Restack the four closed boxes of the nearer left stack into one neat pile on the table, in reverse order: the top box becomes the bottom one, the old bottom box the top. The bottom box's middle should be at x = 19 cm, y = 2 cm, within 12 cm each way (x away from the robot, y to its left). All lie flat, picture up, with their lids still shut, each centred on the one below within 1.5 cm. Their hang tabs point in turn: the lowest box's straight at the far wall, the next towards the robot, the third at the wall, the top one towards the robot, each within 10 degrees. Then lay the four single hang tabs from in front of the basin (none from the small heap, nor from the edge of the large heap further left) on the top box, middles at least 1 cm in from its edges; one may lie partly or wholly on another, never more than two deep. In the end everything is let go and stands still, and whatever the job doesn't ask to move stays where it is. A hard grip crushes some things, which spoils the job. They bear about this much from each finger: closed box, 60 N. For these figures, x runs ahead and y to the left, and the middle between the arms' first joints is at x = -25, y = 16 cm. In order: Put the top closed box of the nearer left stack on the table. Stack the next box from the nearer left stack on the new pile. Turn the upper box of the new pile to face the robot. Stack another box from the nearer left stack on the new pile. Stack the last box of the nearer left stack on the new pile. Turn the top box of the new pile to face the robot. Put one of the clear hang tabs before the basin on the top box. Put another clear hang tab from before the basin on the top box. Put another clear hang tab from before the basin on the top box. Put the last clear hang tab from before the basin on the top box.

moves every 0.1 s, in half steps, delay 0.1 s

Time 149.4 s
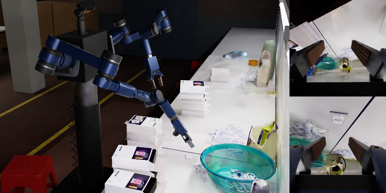C520 R563720654554584503495500600054 L522661735529593476565500576061

R484558502499500503500
R494522500
R498504501
hold
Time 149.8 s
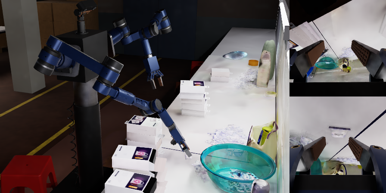C520 R561727654553585502495500600054 L522661735529593476565500576061

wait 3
R503512503
R505530509500496500500
R504534511500492500500
R500518504
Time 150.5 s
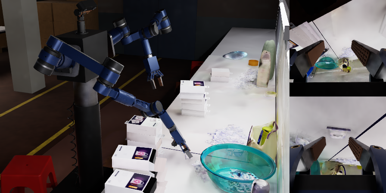C520 R562731656553584504492500600054 L522661735529593476565500576061

R498504501
hold
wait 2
R500500500500500500495
R500500500500502500495
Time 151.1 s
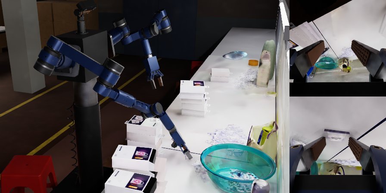C520 R562732656553584504491500600054 L522661735529593476565500576061

R500500500500502500495
R500500500500500500494
R500500500500500500494
R500498500500500500494
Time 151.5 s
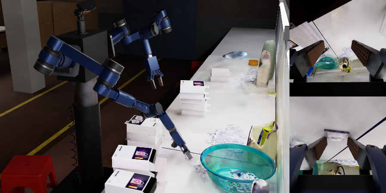C520 R562732656553584504492500600045 L522661735529593476565500576061

R500498500500500500494
R500498500500500500494
R500500500500500500494
R500500500500500500494
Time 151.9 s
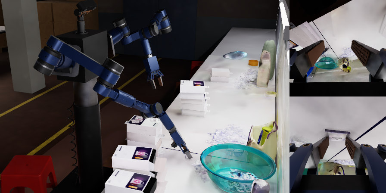C520 R562732656553584505492500600039 L522661735529593476565500576061

R501498502500500500495
R500498500500500500495
R500500500500500500507
hold
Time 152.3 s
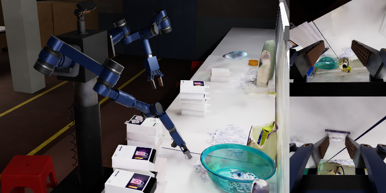C520 R562732657553584505492500600039 L522661735529593476565500576061

hold
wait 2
R501494497
R502474495500496500500
R506448487500490500500
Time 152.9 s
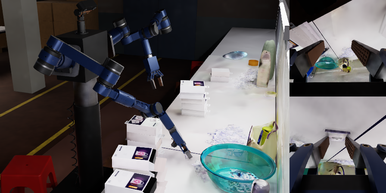C520 R562730657553584506490500600039 L522661735529593476565500576061

R506422481500488500500
R501402478500486500500
R490388478500482500500
R476376481500478500500
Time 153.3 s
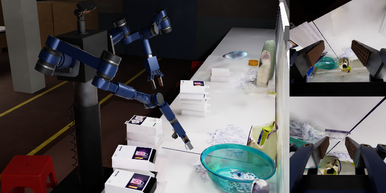C520 R561711654551585512478499598039 L522661735529593476565500576061

R460372485500476500500
R446374488500476500500
R433382493500476500500
R427394497502478499500
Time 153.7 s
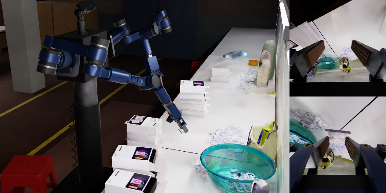C520 R549685653548585522460499592039 L522661735529593476565500576061

R426410502500480500500
R433428503499482498500
R446448503499486498500
R468472499500492500500
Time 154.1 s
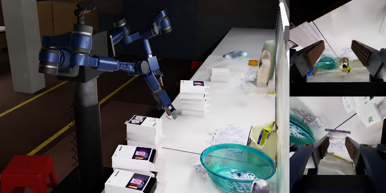C520 R534670654544585528448499585039 L522661735529593476565500576061

R489488500
hold
hold
hold
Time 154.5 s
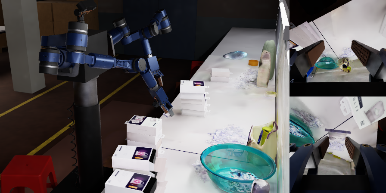C520 R533668654544585529447499585039 L522661735529593476565500576061

hold
R473520502500492500500
R410560510499476498500
R358582519499464498500
R374562517500472500500
R443526506501490502500
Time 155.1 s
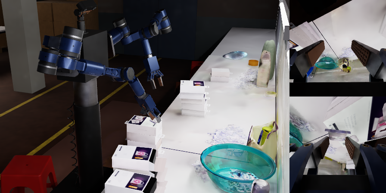C520 R510681657538585536430501572039 L522661735529593476565500576061

R489506500
hold
hold
hold
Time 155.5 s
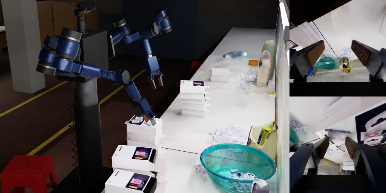C520 R508682657538585537430500571039 L522661735529593476565500576061

R500500500500500500518
R500500500500500500518
R500500500500500500513
hold
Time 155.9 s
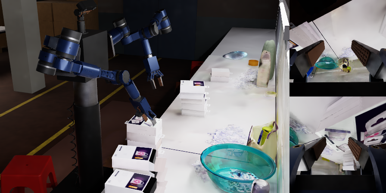C520 R508682657538585537430500571054 L522661735529593476565500576061

hold
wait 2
R502494499
R504490499
R506482498
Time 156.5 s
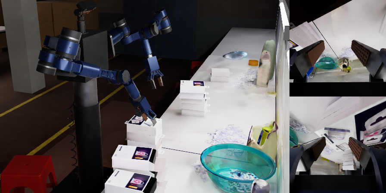C520 R509681657538585537430500571054 L522661735529593476565500576061

R506476498
R508474497
R509474497
R506484498
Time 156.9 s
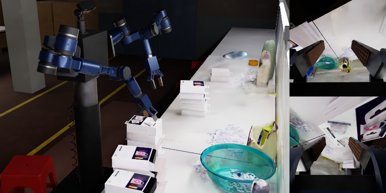C520 R510675657538585538430500571054 L522661735529593476565500576061

R502494499
hold
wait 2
R496494484
R485478448498502501500
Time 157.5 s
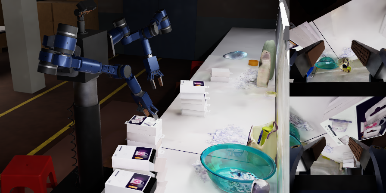C520 R510674656538585538430500571054 L522661735529593476565500576061

R472456412496502501500
R458440403
R451436414
R454444438503502497500
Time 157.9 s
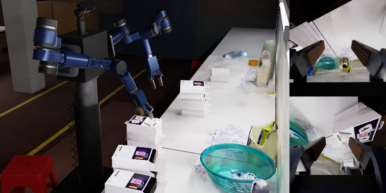C520 R501664638537586536429501571054 L522661735529593476565500576061

R470462466
R490484485
R499496496
hold
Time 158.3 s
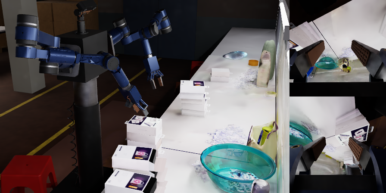C520 R497659634538585537430501571054 L522661735529593476565500576061

hold
hold
hold
hold
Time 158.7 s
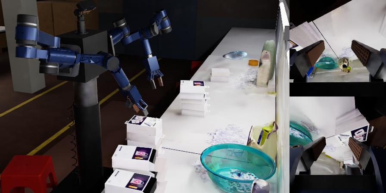C520 R497659634538585537430501571054 L522661735529593476565500576061

hold
hold
hold
hold
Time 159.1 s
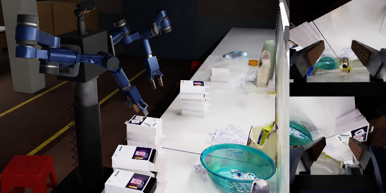C520 R497659634538585537430501571054 L522661735529593476565500576061

hold
hold
hold
hold
